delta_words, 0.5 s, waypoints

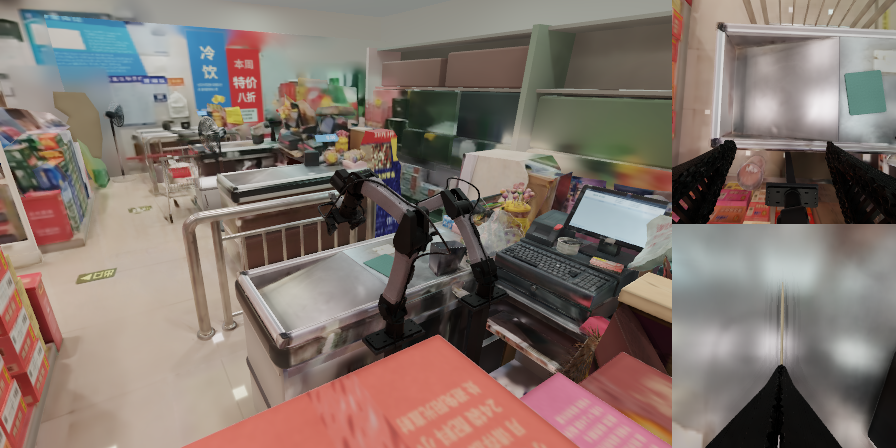R 450 796 1620, 32 92 22, 57 -1 -82, 1. L 18 505 1194, -24 89 40, 86 0 51, 94. Camera 836, 0 37 93, 100 0 0

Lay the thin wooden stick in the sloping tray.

R left 4 up 18 near 2 ccw 1 close 1
